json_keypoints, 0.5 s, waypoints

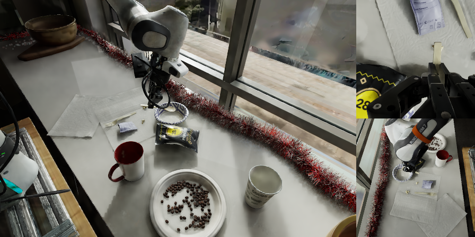R 480 -14 108, -28 14 -95, 46 89 0, 10. Camera 142 -534 593, 50 54 -67, 74 -67 1
{"arm": {"points": [513.3, -31.7, 222.4, 473.2, -27.6, 108.4, 486.9, -1.2, 108.4]}}

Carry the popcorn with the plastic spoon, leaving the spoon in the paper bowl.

{"arm": {"points": [541.9, -29.6, 166.4, 502.8, -20.2, 52.9, 512.3, -2.4, 52.9]}}
